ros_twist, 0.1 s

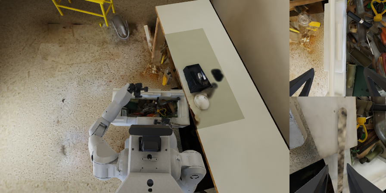R 307 -171 286, 33 -6 -94, 92 -19 33, 33. L 584 49 370, 17 -43 -89, -98 1 -20, 89. Camera 78 27 1611, 35 -1 -94, 0 -100 1

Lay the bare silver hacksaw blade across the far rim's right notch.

right_twist: {linear: {x: 0.005, y: -0.002, z: -0.013}, angular: {x: 0.00, y: 0.00, z: 0.00}}
right_gripper: {position: 0.034}
left_twist: {linear: {x: 0.000, y: 0.000, z: 0.000}, angular: {x: 0.00, y: 0.00, z: 0.00}}
left_gripper: {position: 0.090}
